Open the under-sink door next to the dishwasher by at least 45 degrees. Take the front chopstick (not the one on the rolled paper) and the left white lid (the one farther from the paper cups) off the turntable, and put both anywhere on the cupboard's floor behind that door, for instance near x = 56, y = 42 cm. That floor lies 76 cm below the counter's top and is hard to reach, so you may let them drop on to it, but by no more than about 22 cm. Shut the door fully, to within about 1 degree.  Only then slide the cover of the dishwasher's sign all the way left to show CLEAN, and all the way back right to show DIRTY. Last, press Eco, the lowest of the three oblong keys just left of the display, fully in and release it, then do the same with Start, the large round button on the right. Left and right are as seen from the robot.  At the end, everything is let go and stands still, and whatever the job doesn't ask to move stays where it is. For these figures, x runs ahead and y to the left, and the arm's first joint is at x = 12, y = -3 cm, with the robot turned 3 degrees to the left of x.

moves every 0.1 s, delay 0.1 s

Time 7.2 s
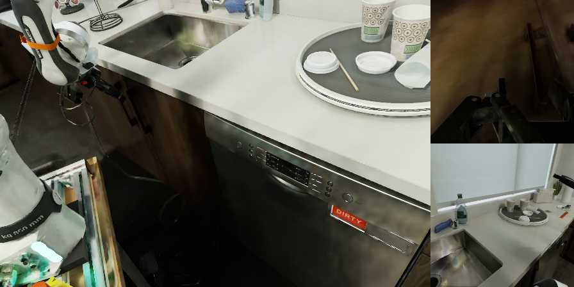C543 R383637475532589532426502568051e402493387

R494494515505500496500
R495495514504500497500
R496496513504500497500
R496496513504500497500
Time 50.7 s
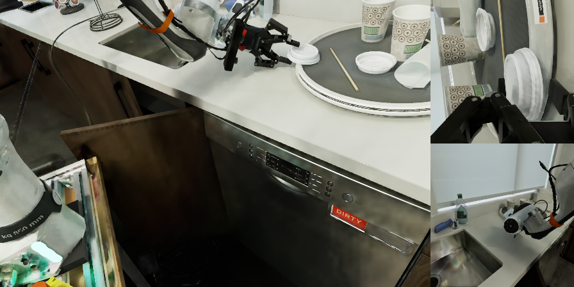C543 R537604442589537475464593510051e420504388

hold
hold
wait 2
R500498500500501500495
R500495500500501500495
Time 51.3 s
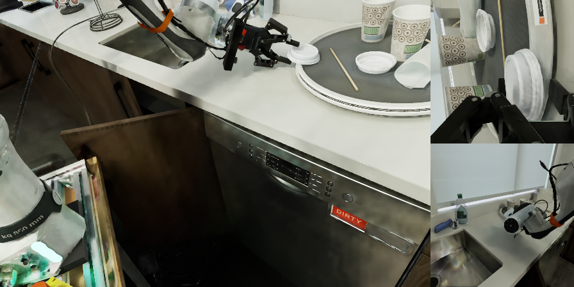C543 R537604442589538475464593510051e420504388

R501493500500500500488
R501491500499500500491
R501491500499500500486
R500492499498500500491
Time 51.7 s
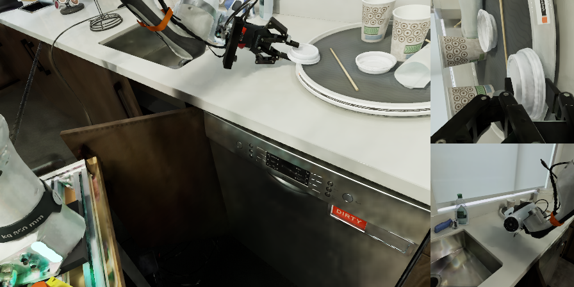C543 R537603442589538475464593512035e420503388

R500495499498500500466
R500497499498500500472
R500498499498500500476
R500499499498500500479
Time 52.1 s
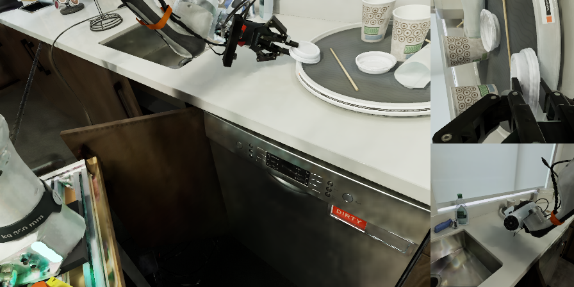C543 R537601442589538475464593512022e419502387

R500499499498500500479
R500499499498500500479
hold
hold
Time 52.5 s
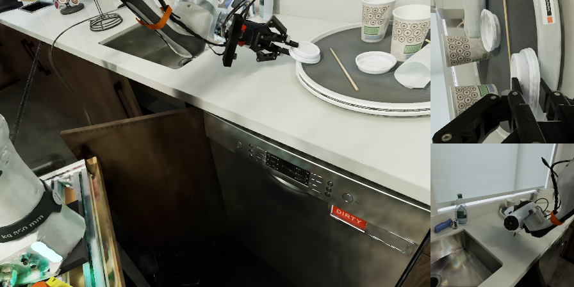C543 R537601442589538475464593511022e419502387

hold
hold
R497490500500500501490
R493480499499499502490
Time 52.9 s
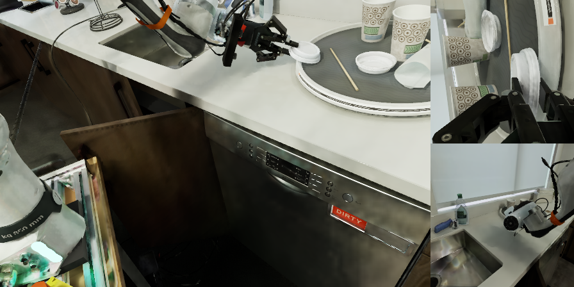C543 R537601442589537474464593510022e419502387

R476469497498498505490
R459462493497496509490
R448466491497496511490
R443472490497495512490
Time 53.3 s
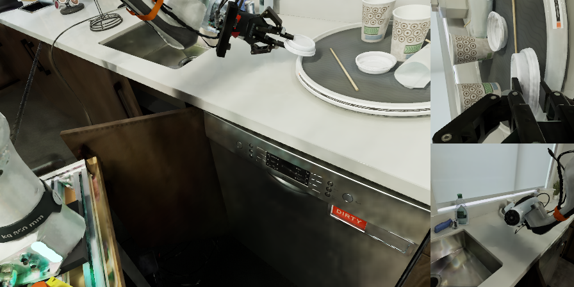C543 R531594442588541475460591507022e416496383

R443479488497495511490
R456487489498496509490
R457491489498496509490
R457492490498495509490
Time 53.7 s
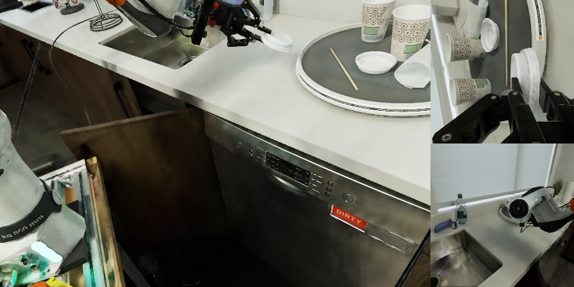C543 R517587440584549477450587502022e409485374

R453492492498494510490
R461492494498495508490
R459492495499495509490
R458492496499494510490
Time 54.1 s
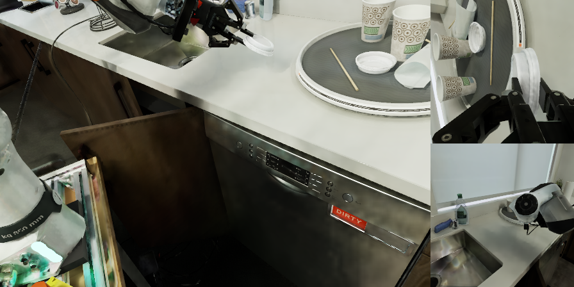C543 R504586437580556479443582497022e404479367

R455493496499494510490
R462493498499494508490
R466494499500494508490
R471495499500495507490
